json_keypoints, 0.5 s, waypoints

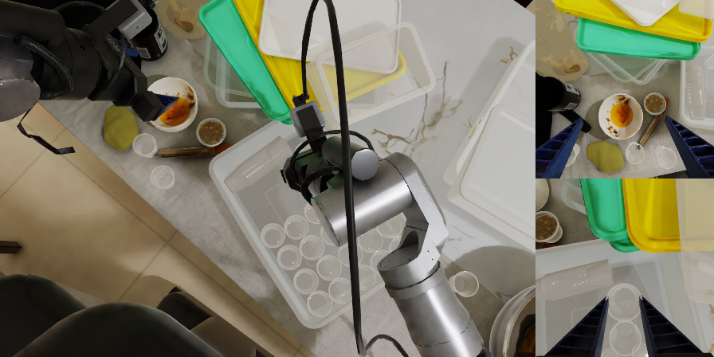R 406 52 68, 28 45 -84, 85 -53 0, 40. L 345 312 178, 55 -16 -82, -27 -96 1, 103. Camera 186 -15 821, 19 13 -97, 57 -82 0
{"right": {"points": [372.0, -2.4, 169.0, 380.3, 67.9, 67.6, 431.4, 36.4, 67.7]}, "left": {"points": [279.4, 331.6, 276.7, 328.9, 252.8, 178.9, 362.1, 371.6, 177.8]}}

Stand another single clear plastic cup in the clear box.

{"right": {"points": [374.0, -1.1, 151.2, 383.0, 68.4, 49.6, 432.0, 38.1, 49.6]}}
